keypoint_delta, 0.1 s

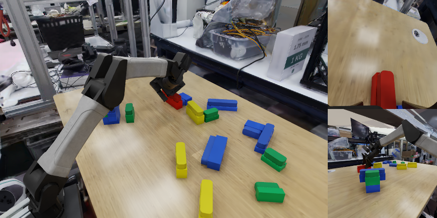R 8 463 816, -24 59 77, 77 -37 53, 69. Camera 514, -3 55 83, 100 5 0

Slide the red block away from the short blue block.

R500512512500503500507497503
